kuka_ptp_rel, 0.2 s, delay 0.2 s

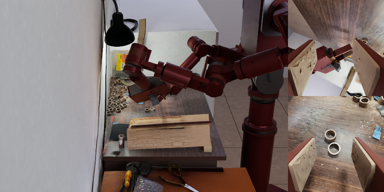R joints 106 -98 -112 -94 -7 67 8, 429 -99 58, 68 18 -71, 25 -97 0, 37. L joints 29 114 -103 -48 -29 116 -124, 428 93 144, -35 -68 -65, 91 -7 -41, 36. Camera 477 1779 890, 0 -92 -40, -100 0 0

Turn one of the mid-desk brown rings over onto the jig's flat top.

R: PTP_REL {A1 0.58, A2 0.11, A3 -0.26, A4 2.90, A5 0.00, A6 -2.35, A7 0.62}
R: GRIP(34.8)
L: GRIP(35.1)
